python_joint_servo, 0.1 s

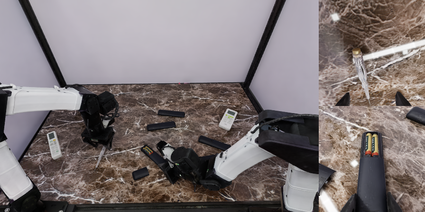R joints 74 109 37 32 17 13, 190 -20 16, 53 60 -60, 75 -67 0, 37. L joints -34 98 65 -58 3 -23, 233 228 60, -6 -4 -100, -19 -98 5, 57. Camera -174 -20 663, 73 3 -68, 4 -100 -1
right.servo_j([1.283, 1.899, 0.645, 0.566, 0.300, 0.227])
right.gripper.move(0.037)
left.servo_j([-0.593, 1.713, 1.133, -1.015, 0.059, -0.405])
left.gripper.move(0.057)

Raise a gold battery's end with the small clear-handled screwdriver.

right.gripper.move(0.000)
left.servo_j([-0.536, 1.839, 1.229, -1.166, 0.087, -0.462])
left.gripper.move(0.058)
